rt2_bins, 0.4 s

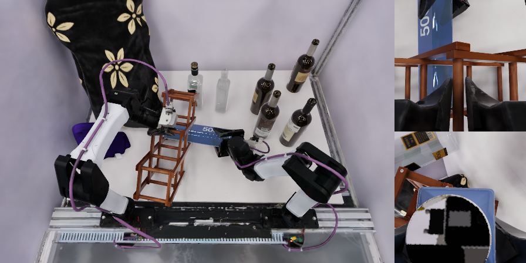R 315 -39 95, 85 30 -43, -46 5 -88, 60. L 262 123 224, -7 -81 -59, -97 20 -17, 12. Camera -160 12 968, 49 3 -87, 1 -100 -3

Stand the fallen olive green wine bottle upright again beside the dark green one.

0 130 137 127 127 127 127 200 128 128 128 128 128 128 255
